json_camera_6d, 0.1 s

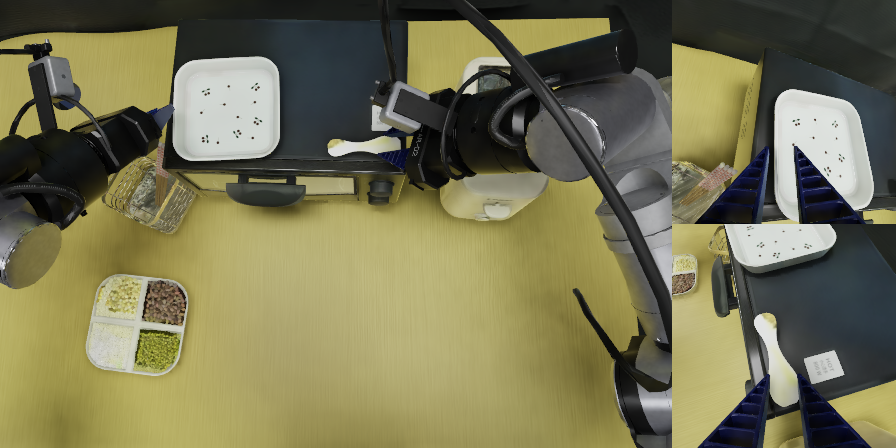R 69 -108 650, -62 -7 78, 28 -95 14, 28. L -237 -154 646, 31 -60 74, 88 -11 -46, 26. Camera 844, -5 -18 -98
{"right": {"position": [0.069, -0.108, 0.650], "rotation": [-0.731, -0.308, -0.609, 0.284, -0.949, 0.139], "gripper": 0.028}, "left": {"position": [-0.237, -0.154, 0.646], "rotation": [-0.359, -0.789, -0.499, 0.882, -0.111, -0.459], "gripper": 0.026}}

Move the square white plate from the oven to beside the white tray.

{"right": {"position": [0.067, -0.109, 0.646], "rotation": [-0.728, -0.303, -0.615, 0.281, -0.950, 0.136], "gripper": 0.000}, "left": {"position": [-0.237, -0.154, 0.646], "rotation": [-0.359, -0.789, -0.499, 0.882, -0.111, -0.459], "gripper": 0.026}}
